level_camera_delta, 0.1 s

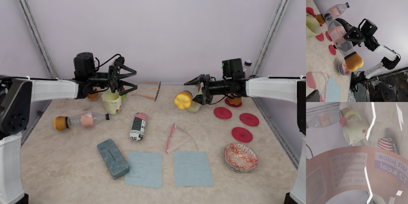R 148 468 619, -88 36 30, 27 91 -31, 61. L -77 401 599, 100 4 2, 4 -92 -39, 94. Camera 654, 0 65 76, 100 0 0

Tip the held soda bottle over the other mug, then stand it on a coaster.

R498502499500499500472 L500503501499499500501
